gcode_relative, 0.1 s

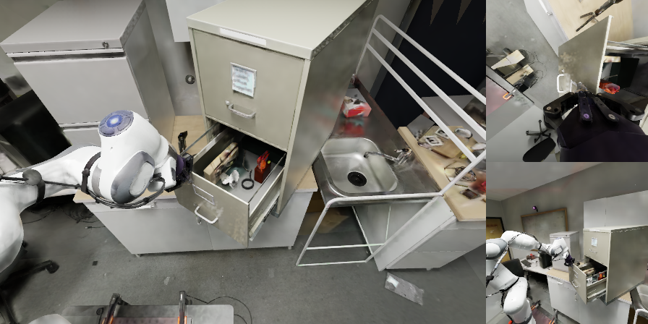R 468 -161 397, 30 -19 -94, 78 -52 35, 0. Camera 8 -340 1006, 66 1 -75, 0 -100 0

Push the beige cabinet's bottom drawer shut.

G91 G1 X12.6 Y-7.8 Z-0.3 A-0.8 B-1.1 C0.1 S0.0
